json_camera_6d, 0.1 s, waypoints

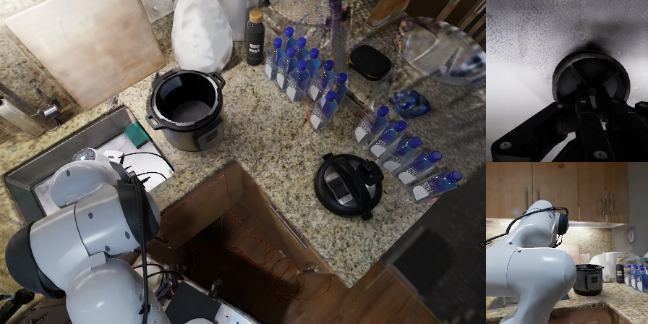R -462 105 1076, -4 32 95, -79 57 -23, 13. Camera 1068, 0 -39 -92
{"arm": {"position": [-0.462, 0.105, 1.076], "rotation": [0.611, 0.756, -0.237, -0.791, 0.569, -0.225], "gripper": 0.013}}

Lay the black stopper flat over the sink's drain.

{"arm": {"position": [-0.482, 0.088, 1.061], "rotation": [0.611, 0.753, -0.243, -0.790, 0.566, -0.236], "gripper": 0.000}}
